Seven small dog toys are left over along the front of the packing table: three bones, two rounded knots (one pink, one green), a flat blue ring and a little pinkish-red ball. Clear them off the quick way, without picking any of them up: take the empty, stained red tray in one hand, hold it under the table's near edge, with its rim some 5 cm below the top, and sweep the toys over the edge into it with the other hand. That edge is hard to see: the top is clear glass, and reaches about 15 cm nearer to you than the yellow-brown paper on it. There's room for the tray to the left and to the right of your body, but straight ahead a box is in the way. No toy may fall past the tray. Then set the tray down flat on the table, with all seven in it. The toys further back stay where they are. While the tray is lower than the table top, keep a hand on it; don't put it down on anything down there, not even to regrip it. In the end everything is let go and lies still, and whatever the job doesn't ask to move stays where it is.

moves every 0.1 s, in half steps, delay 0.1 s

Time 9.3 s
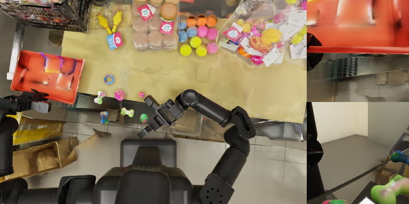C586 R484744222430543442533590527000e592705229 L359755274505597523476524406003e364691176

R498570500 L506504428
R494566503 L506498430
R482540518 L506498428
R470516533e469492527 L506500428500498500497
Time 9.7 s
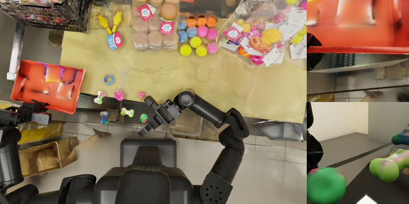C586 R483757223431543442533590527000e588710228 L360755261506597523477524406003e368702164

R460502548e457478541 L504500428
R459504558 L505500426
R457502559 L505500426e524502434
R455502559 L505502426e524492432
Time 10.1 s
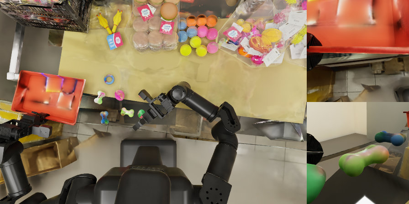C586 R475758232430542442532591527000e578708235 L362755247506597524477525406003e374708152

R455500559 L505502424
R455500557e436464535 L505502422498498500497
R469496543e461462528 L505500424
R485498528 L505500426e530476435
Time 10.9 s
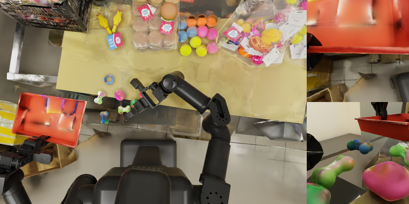C586 R465750244428542446534591525000e569701242 L364755218505597524478524406003e387704128

R514462516500526500500e575478483 L505500424e542474447
R519484524502532498500 L505500424e542468451
R523498525500536500500 L503502422
R521498525500538502500 L505502424
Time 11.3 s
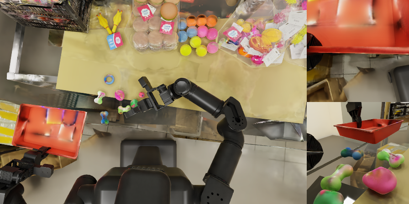C586 R468743249418543462539590518000e584697238 L365755203505597524479524405003e396700118

R521498525500538500500 L505500424
R519496524498538500500 L503500422
R519496526498538502500 L505502422
R521498527500538502500 L507504424
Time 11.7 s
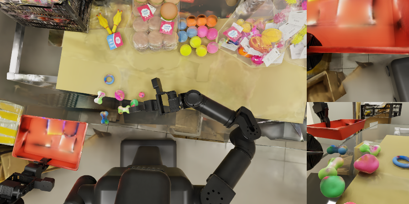C586 R472743257411543487542590507000e597699228 L366755189505597524478524405003e405698111

R521498525500538502500 L516512448
R519498524500538500500 L524520469
R519500524500538500500 L542534485e542506487
R519498524500538502500 L554544490e550510488
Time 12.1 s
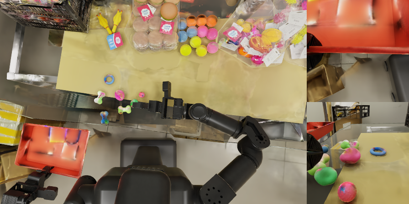C586 R477743264411543513542590495000e606701218 L370757180504597523479524405003e413698108

R521498525498540502500e517524458 L559548491
R522498523500538500500e508528463 L561546493
R520498522500538502500 L563546497
R520500522500538502500 L561546497e529446475
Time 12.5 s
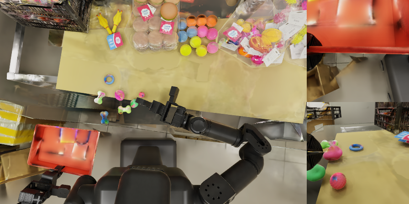C586 R482743271418543538539590483000e608705211 L380767178504597523479523405003e423700106

R518500522498538502500 L561546495
R518502520498538502500 L565546477494504497498
R518502520498538502500 L566548484e502424484
R518504520498538502500 L566546488e501438488
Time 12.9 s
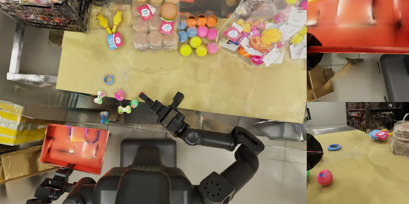C586 R487742277432542560532591473000e605712209 L391776179504597525479525405003e427690102

R518502520500538502500 L563538497496506498497
R518504520498538502500 L559530513498508498497
R518506520498536502500e437556503 L548518536500510498497e467498504
R516506520498532500500e439548501 L541510545500512496497e443488509
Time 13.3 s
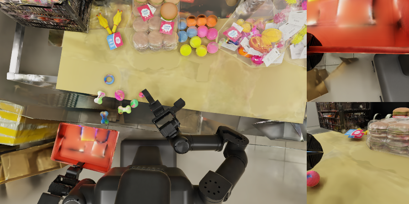C586 R491742283451542577523591465000e595722210 L401783180505597523475524406003e426685101

R514510516498524500500 L534506532498512496497
R511504513500520502500 L525504523498508498497
R511506511500518500500 L519500526500506500497e454486511
R507504507500514500500 L517500524500506500497e444476514
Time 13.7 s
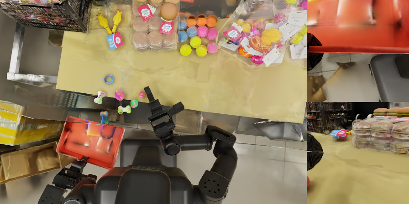C586 R494743286465542584517591461000e586728211 L406784188507597523469524408003e418685103

R507504507500512500500 L519502510498508498497
R505502507500510500500 L515502508
R505502507500508500500 L511502507
R505500507500506500500 L511500509500504500497e469486510
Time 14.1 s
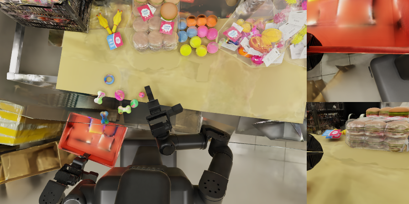C586 R495743287472542586514591460000e581731212 L408784191508597523466524409003e410683105

R505500505e489514487 L509500505e466480512
R504498502e494514483 L510502499
R504502498 L508502501
L507502505498502498497
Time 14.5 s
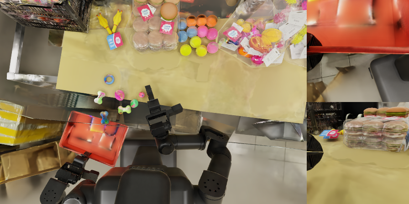C586 R495743288473542587513591460000e580732211 L409784193508597523465524410003e406681107

L508502503e485496506
L504502498e489494505
L503502492
L505502495
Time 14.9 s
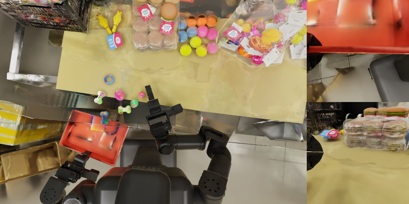C586 R495743288474542587513591460000e580732210 L410784194509597523464524410003e404682108

L504502496
L502502496
L502500496
hold
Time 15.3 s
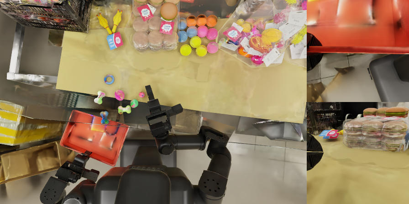C586 R496743288474542587513591460000e580732210 L410784194509597522464524410003e404681108

hold
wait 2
R498530500
R496560498
R499580494498498500500
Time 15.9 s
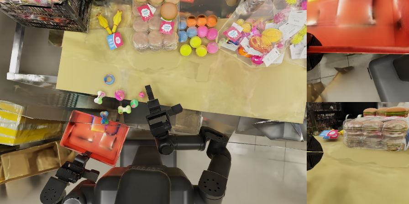C586 R495746288473541587512591461000e580733209 L410784193509597522464524410003e404681108

R495564495
R494548497
R465524492498498500500e468520484
R441514487e447526490
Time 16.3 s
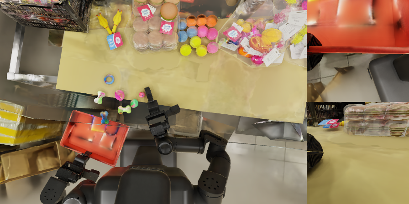C586 R492758287472542586513591460000e577736204 L410784193509597522464524410003e404681108

R429506486
R429506484500494498500
R430504480500490498500
R432502482500490500500
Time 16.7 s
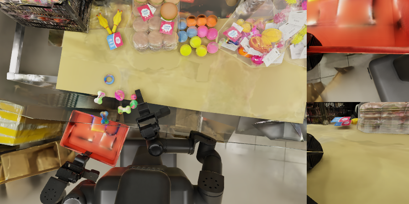C586 R479758284470542585514591460000e567740204 L410784193509597522464524410003e404681108

R430502480500486500500e464510494
R428502476500480500500e477506493
R433502474500480500500
R435502470500478500500
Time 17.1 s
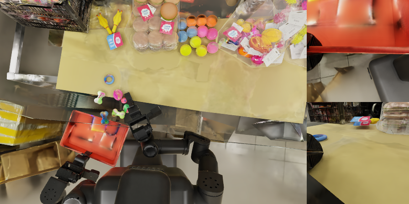C586 R465758279460542581518591462000e561741204 L410784193509597522464524410003e404681108

R431500468500474500500
R433500466500474500500
R436498460500472500500
R441500455502472500500
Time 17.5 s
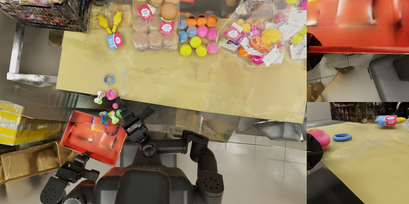C586 R452759272447543573525590465000e560741205 L410784193509597522464524410003e404681108

R445498453502474500500e500500500
R448500448500474500500
R450500444500472500500
R452500444500472500500
